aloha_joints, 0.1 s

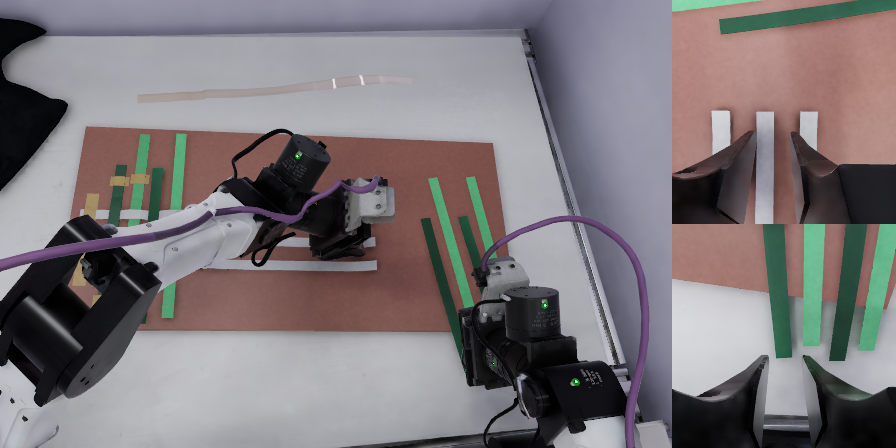R joints 5 43 25 -45 1 -2, 157 -291 54, 46 3 -89, 13 -99 3, 26. L joints -44 130 89 -2 41 28, 335 -140 40, -4 -85 -52, -100 3 4, 31. Camera 18 -1 847, 39 -12 -91, -4 -99 11
[-0.765, 2.275, 1.551, -0.032, 0.717, 0.495, 0.33, 0.096, 0.750, 0.442, -0.791, 0.009, -0.035, 0.28]

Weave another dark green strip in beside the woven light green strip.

[-0.776, 2.320, 1.585, 0.016, 0.696, 0.482, 0.34, 0.079, 0.793, 0.417, -0.731, -0.047, -0.084, 0.27]
